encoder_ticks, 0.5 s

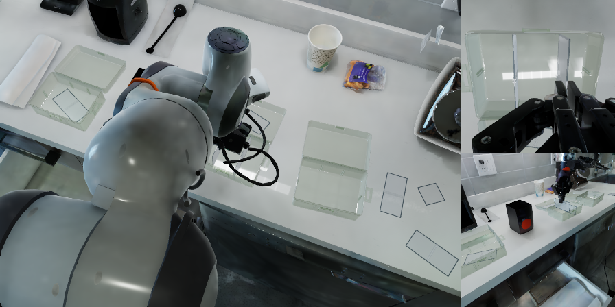R joints 19 -3 -31 -138 2 136 5, 479 -86 90, 1 5 -100, 30 95 5, 5. Camera -1 -151 962, 45 4 -89, 9 -100 0
2266,2013,1701,482,2066,3595,2100,5

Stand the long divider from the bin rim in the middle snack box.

2255,2010,1713,475,2055,3602,2117,0
